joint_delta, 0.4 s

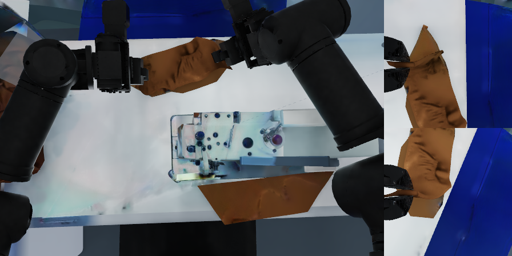R joints -76 -10 73 -40 -76 66 -2, 606 -77 85, 23 21 -95, 44 -89 -9, 9. L joints -55 23 -44 -63 117 63 71, 543 139 91, 21 -6 -97, 0 -100 7, 9. Camera 321 20 862, 11 -3 -99, 0 -100 3

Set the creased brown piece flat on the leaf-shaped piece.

R526507389589392497395491 L502479509514525462544491
